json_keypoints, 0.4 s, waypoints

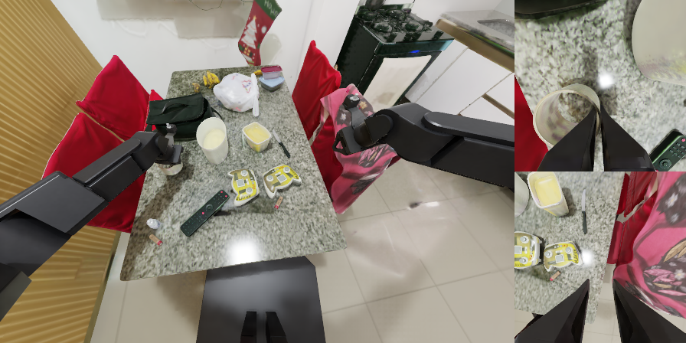R 539 -218 218, 39 14 -91, 34 -94 1, 34. L 579 343 63, 26 -2 -97, -8 -100 0, 5. Base. Camera 218 24 594, 52 1 -86, 2 -100 0
{"right": {"points": [491.7, -234.3, 327.0, 529.4, -192.7, 217.6, 547.9, -243.5, 218.0]}, "left": {"points": [547.5, 345.4, 178.9, 577.6, 330.4, 63.0, 579.6, 355.5, 63.0]}, "base": [0.0, 0.0, 0.000]}

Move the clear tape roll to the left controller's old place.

{"right": {"points": [491.6, -234.2, 326.9, 529.2, -192.0, 217.5, 548.2, -244.2, 218.0]}, "left": {"points": [547.0, 355.1, 164.8, 578.6, 344.0, 49.1, 580.1, 363.9, 49.3]}}
